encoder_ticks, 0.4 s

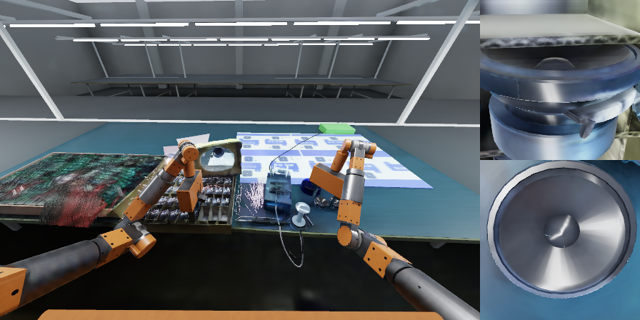R joints 152 -89 -71 -69 -20 128 30, 558 -388 52, 0 1 -100, -80 -61 -1, 73. L joints -136 -95 129 -92 -43 135 31, 464 190 72, -18 0 -98, -98 1 18, 59. Torso joints 33. Base. Camera 54 0 612, 83 0 -56, 0 -100 0
3772,1040,1239,1262,1824,3501,2389,73,498,968,3514,999,1561,3579,2395,59,33,0,0,2048

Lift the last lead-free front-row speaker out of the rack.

3782,1041,1249,1216,1835,3523,2384,85,478,963,3505,1017,1547,3591,2398,18,33,0,0,2048
